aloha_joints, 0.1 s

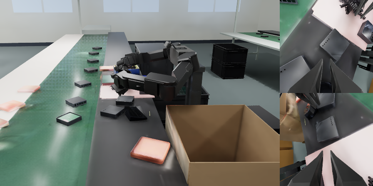R joints -71 31 76 -101 -101 -2 60, 406 16 100, -9 69 -72, 83 -35 -44, 19. L joints 71 -56 -72 91 98 -28 -71, 441 216 96, 2 -54 -84, -86 -44 26, 19. Camera 475 1723 650, -10 -93 -34, -99 10 0
[1.243, -0.974, -1.257, 1.590, 1.713, -0.481, -1.248, 0.19, -1.244, 0.547, 1.320, -1.761, -1.762, -0.042, 1.040, 0.19]

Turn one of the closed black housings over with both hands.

[1.235, -0.961, -1.289, 1.553, 1.730, -0.503, -1.238, 0.20, -1.213, 0.516, 1.331, -1.728, -1.758, -0.038, 1.012, 0.20]
